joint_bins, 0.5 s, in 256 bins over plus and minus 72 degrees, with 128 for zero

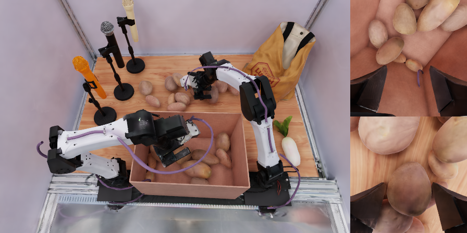R joints 26 131 104 -42 -25 -77, 449 -41 36, 11 52 -85, 93 24 26, 91. L joints -77 71 73 -73 -5 -12, 61 90 199, 16 -29 -94, -89 -45 -1, 80. Camera -200 15 947, 48 6 -88, 3 -100 -5

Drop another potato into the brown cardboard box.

128 128 128 128 128 128 141 128 128 129 127 128 128 254
